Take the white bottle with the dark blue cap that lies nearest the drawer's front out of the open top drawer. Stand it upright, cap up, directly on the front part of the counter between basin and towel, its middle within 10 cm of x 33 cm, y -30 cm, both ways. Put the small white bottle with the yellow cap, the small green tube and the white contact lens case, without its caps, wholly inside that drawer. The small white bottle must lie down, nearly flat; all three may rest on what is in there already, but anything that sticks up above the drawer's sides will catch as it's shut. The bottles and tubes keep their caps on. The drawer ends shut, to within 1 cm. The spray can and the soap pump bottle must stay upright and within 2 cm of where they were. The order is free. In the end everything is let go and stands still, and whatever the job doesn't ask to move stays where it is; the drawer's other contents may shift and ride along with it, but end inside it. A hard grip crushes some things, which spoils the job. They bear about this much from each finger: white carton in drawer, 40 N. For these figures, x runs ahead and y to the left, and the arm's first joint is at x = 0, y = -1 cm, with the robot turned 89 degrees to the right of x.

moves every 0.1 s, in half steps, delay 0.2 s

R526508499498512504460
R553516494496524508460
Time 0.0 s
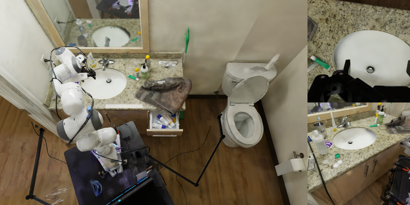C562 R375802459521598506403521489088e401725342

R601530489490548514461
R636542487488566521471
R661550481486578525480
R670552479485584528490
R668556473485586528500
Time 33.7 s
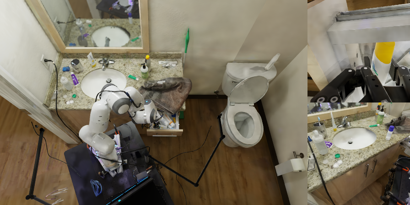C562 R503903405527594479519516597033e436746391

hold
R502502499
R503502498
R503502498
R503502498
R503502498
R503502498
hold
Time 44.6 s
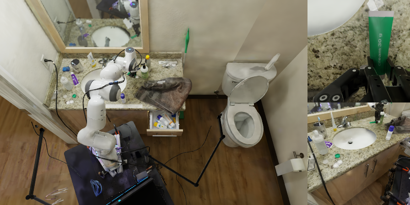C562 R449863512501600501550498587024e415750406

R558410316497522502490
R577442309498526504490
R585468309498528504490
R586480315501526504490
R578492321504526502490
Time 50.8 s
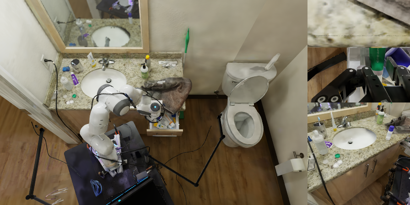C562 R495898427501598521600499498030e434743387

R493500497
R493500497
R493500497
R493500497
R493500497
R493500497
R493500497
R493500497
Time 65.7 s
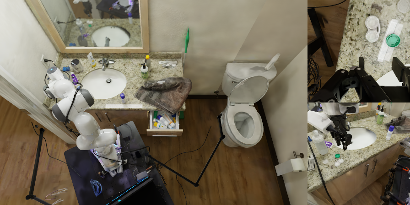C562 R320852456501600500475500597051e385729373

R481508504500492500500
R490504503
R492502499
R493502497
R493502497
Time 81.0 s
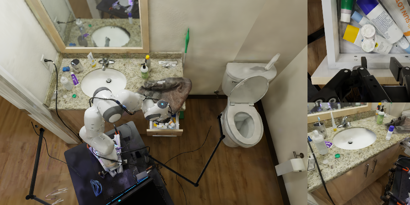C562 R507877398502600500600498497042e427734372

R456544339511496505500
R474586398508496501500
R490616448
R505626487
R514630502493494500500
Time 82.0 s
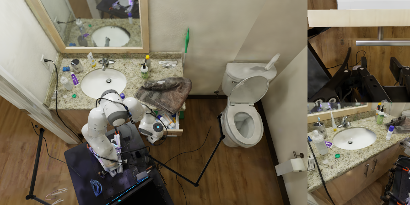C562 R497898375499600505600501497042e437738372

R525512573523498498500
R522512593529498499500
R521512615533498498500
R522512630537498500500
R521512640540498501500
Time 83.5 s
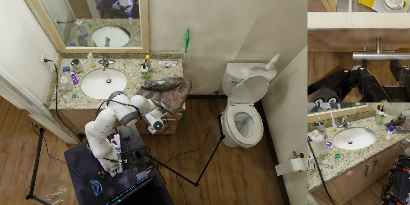C562 R499904419500588547600501498042e449747375

R519490605520500500500
R518490598517502500500
R517492579514502500500
R516494560511502502500
R512500541510504503500
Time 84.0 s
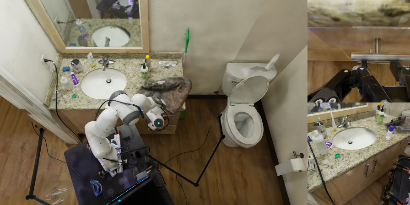C562 R500903431500586551600500500042e450749377

R510506527508504504500
R509508523507504503500
R508508521507504503500
R508508519507504503500
R506506515506502501500
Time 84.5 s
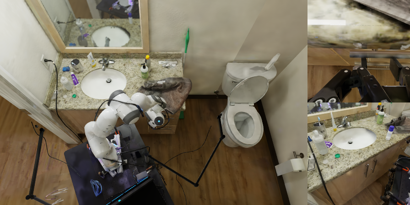C562 R501902434500585553600500499042e450749378

R507502513
R505496511
R503492508
R502490506
R502490506
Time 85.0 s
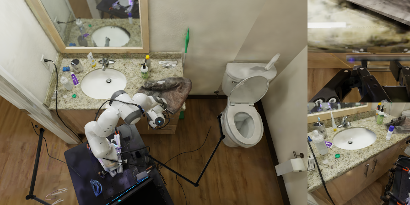C562 R501904435500584554600502498042e451751379

R502490506
R501484484
R500476463
R497458441500500500540
R492444420496500501540
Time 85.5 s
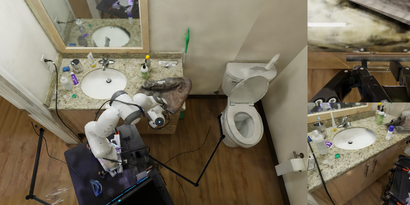C562 R502904435500584554600501498042e451750378

R475414400488498501540
R460392386482498503534
R449382384481498504525
R442380389481500504516
R441398400481500504507
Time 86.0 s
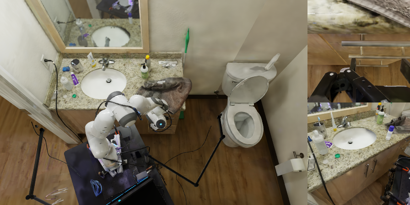C562 R505893425501585553600499498077e445743372

R440414410483502504500
R446440428485502506500
R452458441486502505500
R460480455489502505500
R467494464491500504500
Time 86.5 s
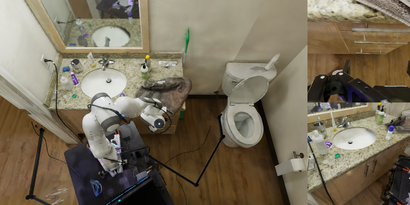C562 R500874413501588548600499499088e427731363

R472504471491500504500
R476508473491500504500
R477508475492500503500
R478508476492502503500
R482504478494502502500
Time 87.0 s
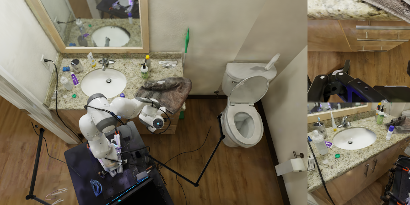C562 R499872411501589547600500499088e424729361

R490500485
R496498491
hold
hold
R504502499
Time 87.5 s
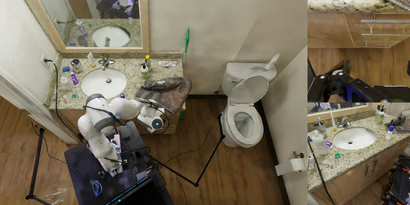C562 R496873408499590544600502498088e422728360

R504504499
R503504500
R503504500
R503504500
R501504502
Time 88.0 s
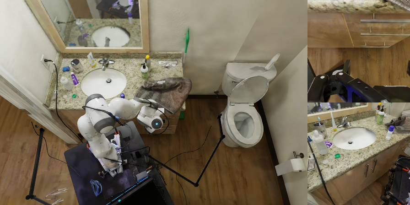C562 R496873408500590544600501498088e422728360

R501504502
R501504502
R501504502
R501504502
R501504502
R501504502
hold
R502500503
R502498503
R503498505
R504498502
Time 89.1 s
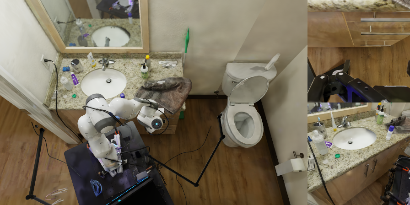C562 R496873408500590544600501498088e422728360

R504498502
R504498502
hold
hold
hold
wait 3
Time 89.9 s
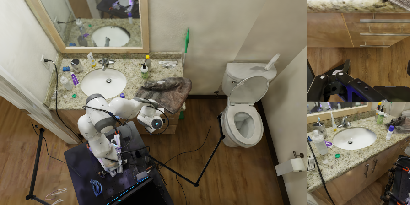C562 R496873408500590544600501498088e422728360

hold
hold
hold
hold
hold
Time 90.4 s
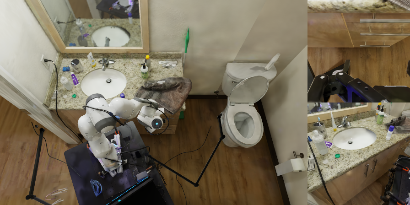C562 R496873408500590544600501498088e422728360

hold
hold
hold
hold
hold
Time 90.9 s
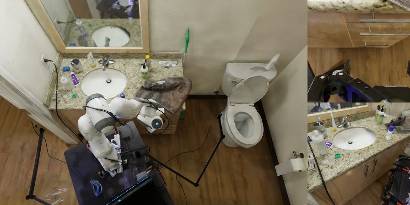C562 R496873408500590544600501498088e422728360

done
